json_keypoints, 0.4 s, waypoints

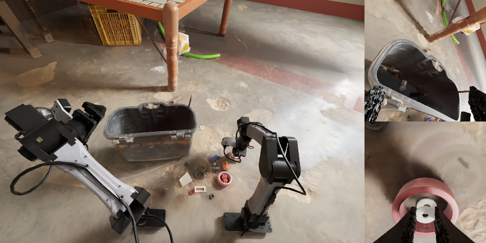R 329 -238 31, 0 -1 -100, 95 -31 0, 22. L 236 361 427, 87 -9 -49, 34 -62 71, 94. Camera -101 56 850, 62 2 -78, 4 -100 1
{"right": {"points": [329.5, -237.0, 150.6, 309.0, -231.1, 30.6, 349.3, -244.1, 30.5]}, "left": {"points": [131.9, 371.0, 485.9, 255.2, 325.1, 467.4, 216.9, 396.2, 386.9]}}

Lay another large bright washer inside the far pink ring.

{"right": {"points": [327.1, -236.4, 149.4, 302.1, -229.0, 29.1, 354.3, -245.8, 29.7]}, "left": {"points": [132.0, 371.5, 486.3, 254.9, 324.7, 467.5, 216.9, 396.1, 387.1]}}
